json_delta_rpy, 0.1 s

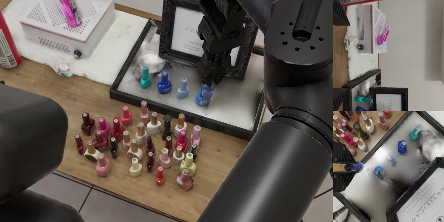R 540 -152 169, 0 2 -100, 66 -75 -1, 14. L 382 240 144, 96 -13 -25, -13 -99 0, 108. Camera -41 -225 871, 54 17 -83, 32 -95 2

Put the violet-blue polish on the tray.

{"right": {"position": {"x": 10.9, "y": -6.8, "z": -6.7}, "rotation": {"roll": 0.4, "pitch": -0.1, "yaw": 4.2}, "grip": 0.00}}
